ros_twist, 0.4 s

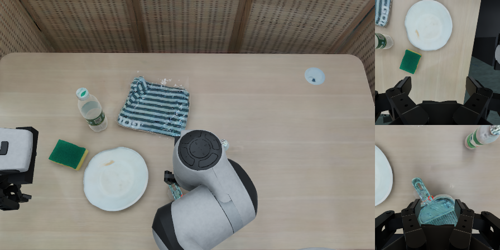R 316 -96 156, 2 1 -100, -11 -99 -2, 55. L 334 251 312, 1 1 -100, -100 1 -1, 85. Camera 186 -66 896, 37 -4 -93, -9 -100 1

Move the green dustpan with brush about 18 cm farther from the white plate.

right_twist: {linear: {x: -0.006, y: 0.078, z: -0.081}, angular: {x: 0.00, y: 0.01, z: 0.76}}
right_gripper: {position: 0.055}
left_twist: {linear: {x: 0.000, y: 0.000, z: 0.000}, angular: {x: 0.00, y: 0.00, z: 0.00}}
left_gripper: {position: 0.085}
